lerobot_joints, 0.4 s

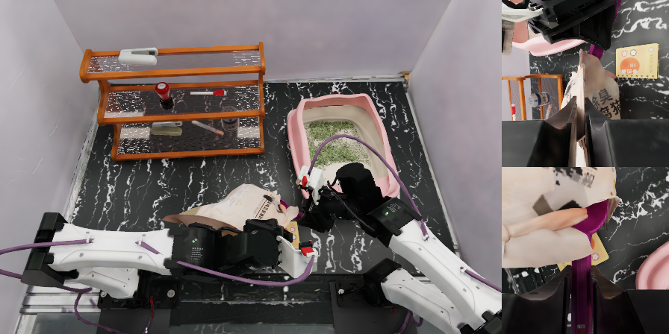R joints 32 49 36 -31 -31 -16, 160 -113 140, 25 76 -60, 91 -40 -12, 20. L joints -90 75 67 -31 -33 31, 100 -36 236, 54 -66 -53, -72 -4 -69, 6. Camera -166 10 934, 51 1 -86, 0 -100 -1
{"right_j1.pos": 32.3, "right_j2.pos": 48.7, "right_j3.pos": 36.0, "right_j4.pos": -31.3, "right_j5.pos": -31.1, "right_j6.pos": -16.3, "right_grip.pos": 23, "left_j1.pos": -90.1, "left_j2.pos": 74.9, "left_j3.pos": 66.6, "left_j4.pos": -30.6, "left_j5.pos": -32.6, "left_j6.pos": 31.1, "left_grip.pos": 7}

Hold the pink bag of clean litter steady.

{"right_j1.pos": 29.5, "right_j2.pos": 43.6, "right_j3.pos": 28.1, "right_j4.pos": -21.5, "right_j5.pos": -36.5, "right_j6.pos": -12.0, "right_grip.pos": 0, "left_j1.pos": -90.3, "left_j2.pos": 75.2, "left_j3.pos": 66.5, "left_j4.pos": -30.7, "left_j5.pos": -33.1, "left_j6.pos": 31.5, "left_grip.pos": 0}
